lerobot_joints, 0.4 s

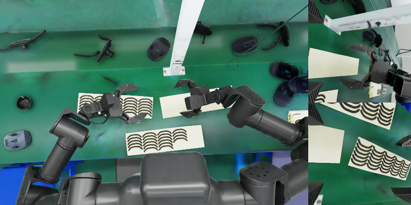R joints -26 -63 46 -135 -10 36 53, 338 -75 74, 5 58 -82, 96 19 19, 107. L joints 14 47 -3 -135 26 30 -46, 334 61 138, 26 -87 -42, -96 -29 0, 108. Camera 158 34 1113, 17 -1 -99, -4 -100 0
{"right_j1.pos": -25.8, "right_j2.pos": -63.2, "right_j3.pos": 46.3, "right_j4.pos": -134.7, "right_j5.pos": -10.3, "right_j6.pos": 35.7, "right_j7.pos": 53.4, "right_grip.pos": 100, "left_j1.pos": 13.6, "left_j2.pos": 47.1, "left_j3.pos": -3.4, "left_j4.pos": -134.7, "left_j5.pos": 26.4, "left_j6.pos": 30.5, "left_j7.pos": -46.0, "left_grip.pos": 100}

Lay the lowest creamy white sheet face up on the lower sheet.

{"right_j1.pos": -24.6, "right_j2.pos": -59.8, "right_j3.pos": 47.8, "right_j4.pos": -124.8, "right_j5.pos": -13.4, "right_j6.pos": 35.2, "right_j7.pos": 57.0, "right_grip.pos": 100, "left_j1.pos": 0.0, "left_j2.pos": 39.0, "left_j3.pos": -22.7, "left_j4.pos": -126.9, "left_j5.pos": 17.7, "left_j6.pos": 28.0, "left_j7.pos": -49.3, "left_grip.pos": 100}
